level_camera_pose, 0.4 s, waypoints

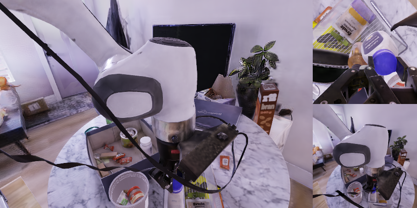R 15 382 290, -1 100 2, -74 0 -67, 40. Camera 568, -4 46 89, 100 9 0
R504595322499600502426500433040

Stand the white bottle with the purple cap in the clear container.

R504604322499600500426499433000
